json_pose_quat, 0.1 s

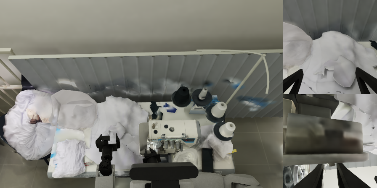R 379 24 4, 83 21 -51, -26 97 -1, 23. L 450 257 80, 94 3 -34, 2 -100 -2, 89. Camera 66 53 1250, 49 0 -87, -2 -100 -1
{"right": {"position": [0.379, 0.024, 0.004], "rotation": [0.491, -0.115, 0.861, 0.059], "gripper": 0.023}, "left": {"position": [0.450, 0.257, 0.080], "rotation": [0.015, -0.818, -0.004, -0.575], "gripper": 0.089}}

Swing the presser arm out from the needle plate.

{"right": {"position": [0.386, 0.033, 0.009], "rotation": [0.494, -0.114, 0.859, 0.064], "gripper": 0.029}, "left": {"position": [0.451, 0.257, 0.080], "rotation": [0.015, -0.818, -0.004, -0.576]}}
